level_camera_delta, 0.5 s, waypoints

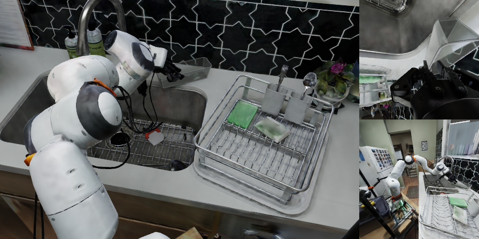R -3 779 965, 62 69 36, -34 -18 92, 30. Camera 848, 0 73 68, 100 0 0

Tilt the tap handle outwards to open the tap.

R475436491493465505508
